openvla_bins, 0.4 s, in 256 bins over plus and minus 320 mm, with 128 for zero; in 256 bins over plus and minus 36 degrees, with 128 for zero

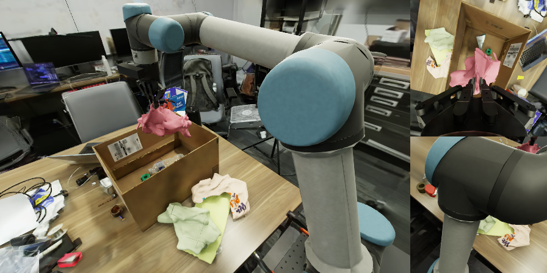R -192 -126 686, -2 76 65, -85 -36 39, 10. Camera 765, -5 -81 -59

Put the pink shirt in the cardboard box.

124 151 156 124 129 121 0
